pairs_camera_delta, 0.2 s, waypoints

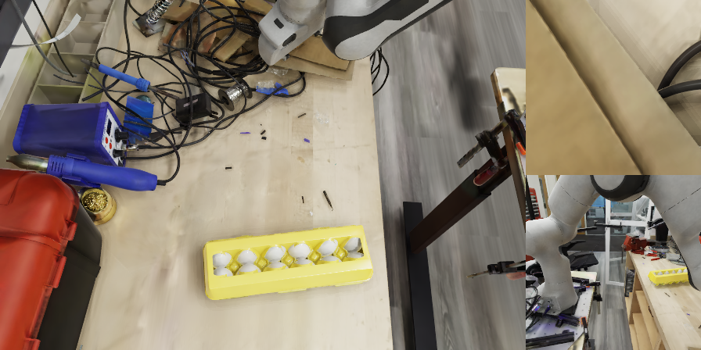R 85 -297 866, 6 17 98, -79 62 -5, 78. Camera 711, 1 -45 -89

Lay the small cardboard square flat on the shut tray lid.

position x=-16 y=+0 z=+22 rotation rx=-2.6 ry=-0.1 rz=-0.5 grip=+1
